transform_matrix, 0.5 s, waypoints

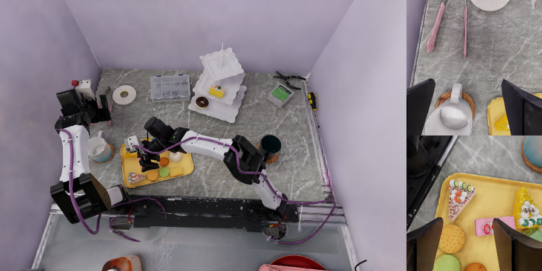R 154 240 104, -36 79 -50, 91 42 0, 64. L 326 423 193, 76 13 -64, 17 -99 0, 82. Camera -161 -13 972, 46 1 -89, 4 -100 1
right matrix: -0.208 0.908 -0.364 0.154 0.451 0.420 0.788 0.240 0.868 0.000 -0.497 0.104; gripper: 0.064
left matrix: 0.629 0.171 0.759 0.326 0.108 -0.985 0.133 0.423 0.770 -0.002 -0.638 0.193; gripper: 0.082

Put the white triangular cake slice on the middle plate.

right matrix: -0.241 0.893 -0.380 0.138 0.489 0.450 0.747 0.257 0.838 -0.006 -0.546 0.081; gripper: 0.063
left matrix: 0.629 0.171 0.759 0.326 0.108 -0.985 0.132 0.422 0.770 -0.001 -0.638 0.193
